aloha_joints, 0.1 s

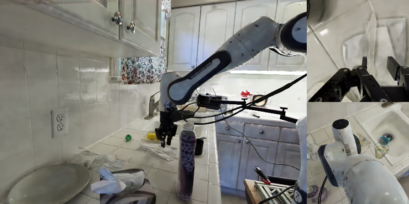R joints -7 7 -10 -124 3 132 16, 533 -159 251, 0 0 -100, 58 81 0, 33. Camera 449 572 575, 20 -97 -16, -98 -21 3
[-0.123, 0.129, -0.174, -2.161, 0.056, 2.303, 0.278, 0.40]

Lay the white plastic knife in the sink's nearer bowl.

[-0.127, 0.137, -0.174, -2.180, 0.060, 2.329, 0.262, 0.41]
